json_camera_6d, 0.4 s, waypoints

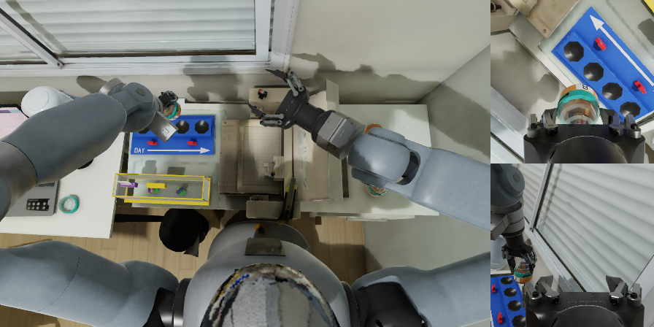R 27 -169 621, -69 -54 48, 52 -83 -20, 79. L -238 -169 856, -2 -20 98, -70 70 13, 64. Camera 1002, -5 -22 -97
{"right": {"position": [0.027, -0.169, 0.621], "rotation": [-0.507, -0.114, -0.854, 0.520, -0.831, -0.198], "gripper": 0.079}, "left": {"position": [-0.238, -0.169, 0.856], "rotation": [0.711, 0.686, 0.153, -0.703, 0.700, 0.128], "gripper": 0.064}}

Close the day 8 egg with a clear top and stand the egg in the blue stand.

{"right": {"position": [0.140, -0.144, 0.590], "rotation": [-0.498, -0.141, -0.856, 0.524, -0.835, -0.168], "gripper": 0.080}, "left": {"position": [-0.276, -0.170, 0.881], "rotation": [0.598, 0.787, 0.151, -0.801, 0.595, 0.070], "gripper": 0.022}}
